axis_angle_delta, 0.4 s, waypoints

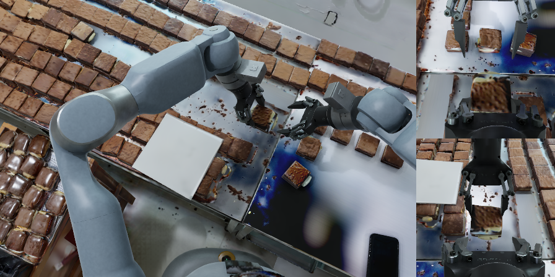R 504 -107 124, 20 55 -81, 94 -35 0, 78. L 523 -40 83, -16 -43 -89, -94 34 0, 66. Camera 110 66 1070, 32 3 -95, 9 -100 0

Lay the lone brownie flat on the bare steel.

right position: -0.3 0.8 0.6; rotation: 0.47 -0.29 0.84 0.7; gripper: 7.9
left position: 0.1 0.1 0.0; rotation: -0.05 -0.17 0.98 0.1; gripper: 6.3
